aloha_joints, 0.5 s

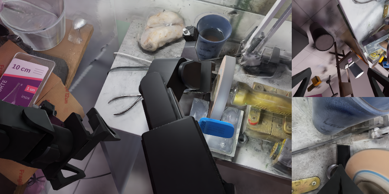R joints -74 -8 113 -21 -84 -37 51, 696 -107 32, 50 -41 -76, -2 -88 47, 0. L joints -64 -166 25 107 -130 -3 -2, 427 48 108, 23 -52 -82, 73 -47 50, 99. Camera 275 -99 723, 43 14 -89, 31 -95 0
[-1.109, -2.905, 0.432, 1.865, -2.273, -0.057, -0.042, 0.99, -1.292, -0.145, 1.973, -0.369, -1.471, -0.637, 0.895, 0.00]

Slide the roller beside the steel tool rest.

[-1.109, -2.905, 0.432, 1.865, -2.273, -0.057, -0.042, 0.99, -1.296, -0.130, 1.951, -0.392, -1.506, -0.595, 0.964, 0.00]
